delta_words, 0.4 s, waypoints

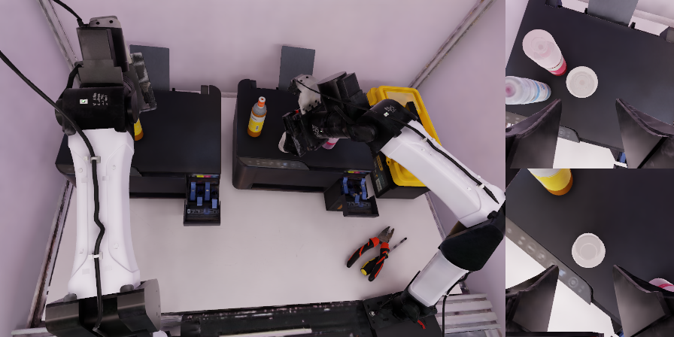R 196 583 427, -43 76 48, 75 0 66, 62. L -187 482 418, -24 58 78, 94 -6 33, 58. Camera 821, 13 86 50, 99 -15 0

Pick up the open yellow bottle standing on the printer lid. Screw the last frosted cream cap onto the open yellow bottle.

L right 113 up 3 away 41 tipaway 19 cw 27 tipright 4 open 1
